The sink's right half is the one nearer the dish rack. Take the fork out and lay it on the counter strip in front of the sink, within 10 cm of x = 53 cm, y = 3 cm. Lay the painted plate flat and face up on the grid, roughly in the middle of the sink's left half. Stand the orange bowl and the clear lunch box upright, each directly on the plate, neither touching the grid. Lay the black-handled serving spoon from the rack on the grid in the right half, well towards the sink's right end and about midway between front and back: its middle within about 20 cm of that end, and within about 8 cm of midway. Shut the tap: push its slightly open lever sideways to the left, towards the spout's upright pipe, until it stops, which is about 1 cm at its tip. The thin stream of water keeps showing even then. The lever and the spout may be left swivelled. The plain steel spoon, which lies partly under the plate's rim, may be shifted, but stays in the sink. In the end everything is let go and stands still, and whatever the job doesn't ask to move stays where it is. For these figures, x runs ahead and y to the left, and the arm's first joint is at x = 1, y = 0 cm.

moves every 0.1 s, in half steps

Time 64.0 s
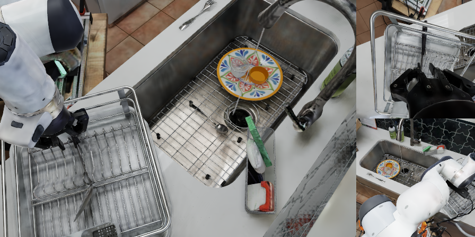C562 R433666318500600500587500549035e385571426

R512574490
R513594488
R513592488
R512584490
R510562491
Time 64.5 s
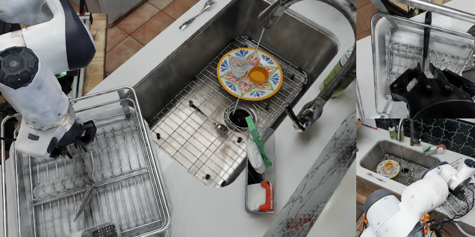C562 R434680317498600499588502548035e390572423

R508544493
R507526494
R507514494
R507510496503498495465
R507510496503498495465
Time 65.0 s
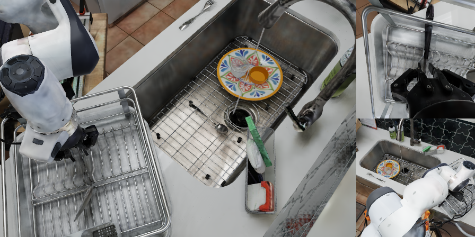C562 R434683317498600499588503547027e392573421

R507510496503498495468
R507510496503498495478
R505508496503498495488
R503508497501496498493
R504510499502496499495
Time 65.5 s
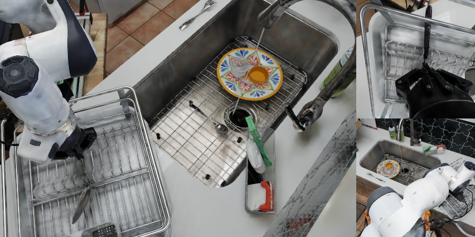C562 R434683317501600499588500547005e392573421

R504512499501498502495
R504512499501498502495
R504512499
R504512499
R504512499
R504512499
R504512499
R504512499
R504498499498498499495
R501486498493498496495
R503470495488498493495
R501458498485498492496
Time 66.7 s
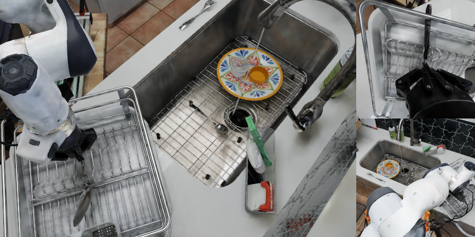C562 R435682315502600496588500547004e391572422

R503442495478498488496
R505428490468498482497
R509420483463498480497
R511418482460500478497
R514418477465502481497
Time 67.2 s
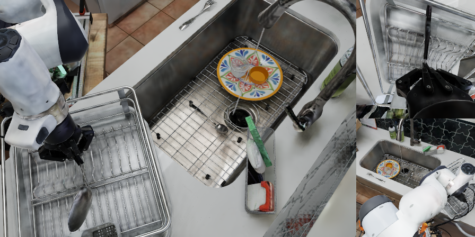C562 R438673309513597478587500549003e384571427

R517420472470504484497
R519418467475504487497
R525418463478504490497
R539390476491504497497
R552362485503504503497
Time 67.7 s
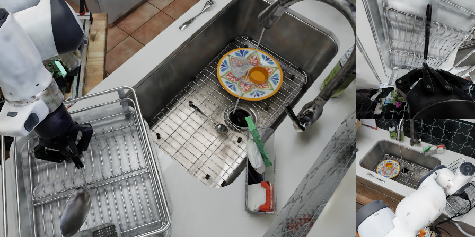C562 R443661303520592466587499550003e381571429

R579358520511502509497
R598364550516500512497
R614408587515498514497
R616448609513496515497
R613478621510496514497
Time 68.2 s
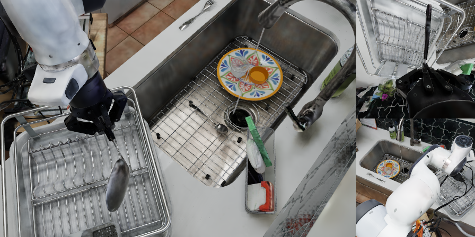C562 R464645316518595476584497554003e383571430

R606490625508496514497
R602490624508496514497
R601488622506496515497
R602488620506496513497
R606492617506496513497
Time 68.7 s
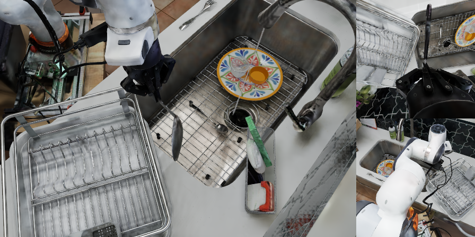C562 R487647342515598484579497561003e387571431

R603518609506496515497
R604542603508496514497
R585586577508500512497
R568618555505506509497
R544646522501510504497
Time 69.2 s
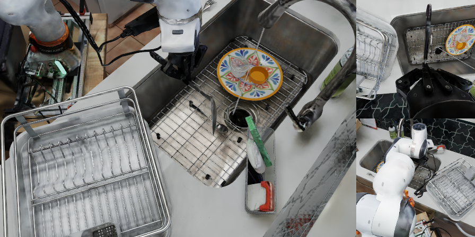C562 R505661360510599490576499565003e398572430

R526662503499510502497
R508670493500510500497
R502668491500510500497
R500666487499510498497
R500666485499510498497
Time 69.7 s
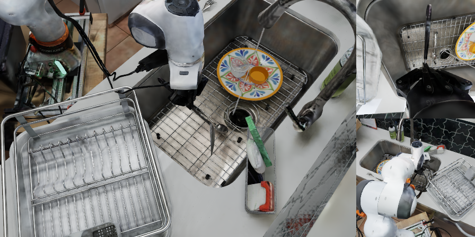C562 R507695360509599489577500564003e413577425

R499666482499512498497
R499668477500512500497
R500662473500512500497
R504658472500512500497
R508630477499508498497
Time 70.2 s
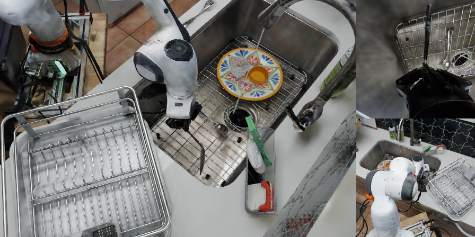C562 R504727357507599488581501558003e429587419

R515604481501506498497
R521572485
R523552487
R522536489
R521530492
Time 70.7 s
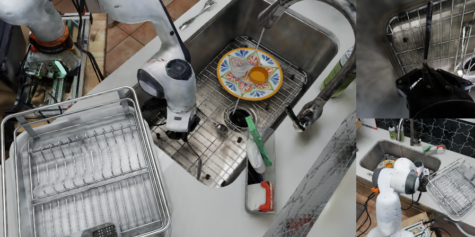C562 R504742355507599487583502556003e438596414

R517518495
R518510497
R515508500502500499540
R513508500502500499540
R513508500502500499538
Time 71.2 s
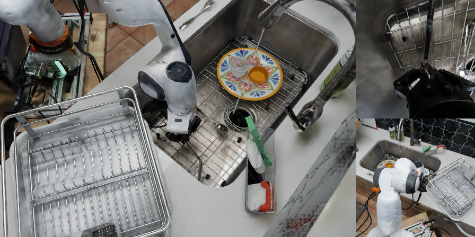C562 R504743354507599487582501557020e439597413

R513504502501500498529
R513500500501500498520
R508498500501500498510
R504496499
hold
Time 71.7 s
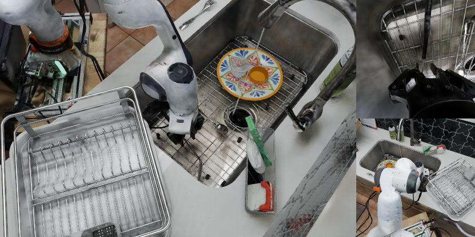C562 R506744354508599488582500557044e439598413

hold
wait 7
R498474501
R500448500
R508398500
R512354498
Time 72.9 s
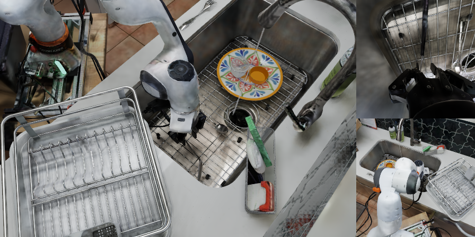C562 R508741354509599488582499557044e438596413

R526324490497490497491
R537312485491480492491
R546316480486472489485
R549328475484470488491
R554338471481468487484
